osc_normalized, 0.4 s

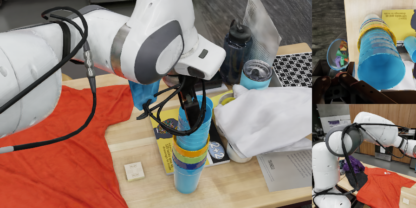R 505 378 324, 20 -3 -98, 8 100 -2, 88. Camera 284 -121 983, 18 62 -76, 96 -28 0

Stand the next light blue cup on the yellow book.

[0.002, -0.001, -0.055, 0.000, 0.000, 0.000, -1.00]
